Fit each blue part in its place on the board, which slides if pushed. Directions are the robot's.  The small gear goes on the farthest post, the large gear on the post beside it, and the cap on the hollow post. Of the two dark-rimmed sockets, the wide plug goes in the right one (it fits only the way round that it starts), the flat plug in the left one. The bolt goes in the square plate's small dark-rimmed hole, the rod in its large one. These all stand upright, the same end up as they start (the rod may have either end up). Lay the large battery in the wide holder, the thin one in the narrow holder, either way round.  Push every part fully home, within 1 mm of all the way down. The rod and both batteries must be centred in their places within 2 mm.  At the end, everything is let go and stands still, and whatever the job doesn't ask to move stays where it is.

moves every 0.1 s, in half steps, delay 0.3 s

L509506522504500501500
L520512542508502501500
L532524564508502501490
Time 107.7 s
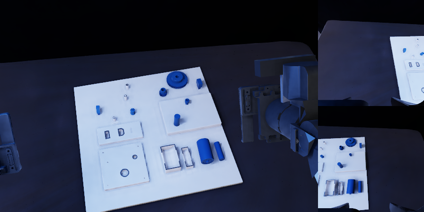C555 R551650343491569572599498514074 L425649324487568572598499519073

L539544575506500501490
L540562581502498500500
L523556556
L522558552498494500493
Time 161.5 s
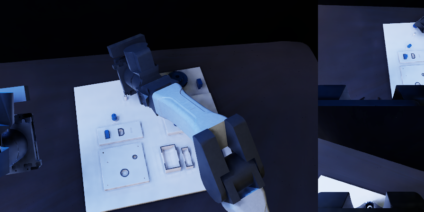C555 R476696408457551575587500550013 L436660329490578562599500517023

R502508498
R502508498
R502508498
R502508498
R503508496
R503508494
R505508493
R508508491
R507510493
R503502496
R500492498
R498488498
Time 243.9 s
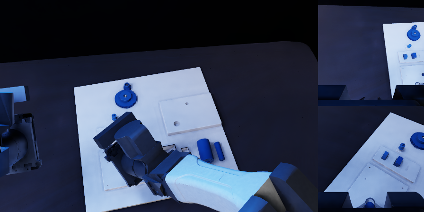C555 R479696340448570550570500572013 L436660329490578562599500517023

R493504507
R493504507
R493504507
R492506509
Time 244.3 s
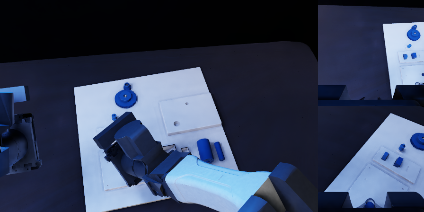C555 R479696340448569550569500572013 L436660329490578562599500517023

R492506509
R492506509
R493506507
R495506505
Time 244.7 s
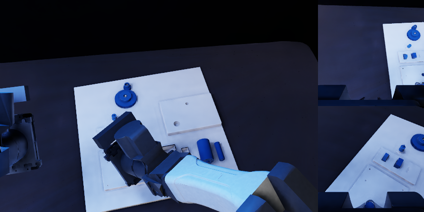C555 R478696340448568551569500572013 L436660329490578562599500517023

R497504504
R497498504
R497496504
R497494504
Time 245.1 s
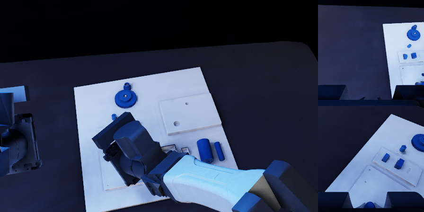C555 R478697341448568551569500572013 L436660329490578562599500517023

R497492504
R497492504
R497492504
R498492502
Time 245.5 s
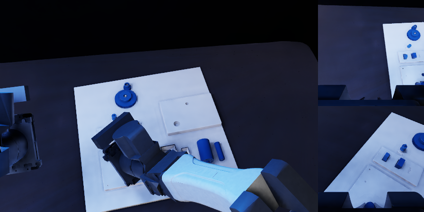C555 R478698341448569550569500572013 L436660329490578562599500517023

R497492504
R497492504
R498492502
R502496498503502505490
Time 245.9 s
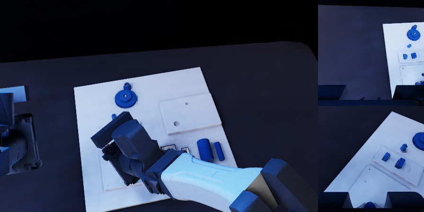C555 R478698341449570550569500572013 L436660329490578562599500517023

R505498495505502507490
R507500493507502507490
R509500493509502509490
R509500493510502512490
R507500493509502509490
R507500493507502507490
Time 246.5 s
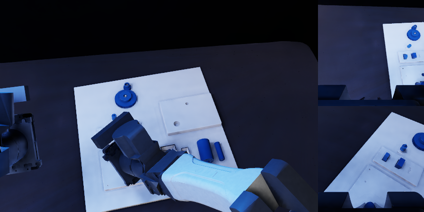C555 R478698341448569550569500572013 L436660329490578562599500517023

R507500495505502505490
R507502495
R507502493
R507502495
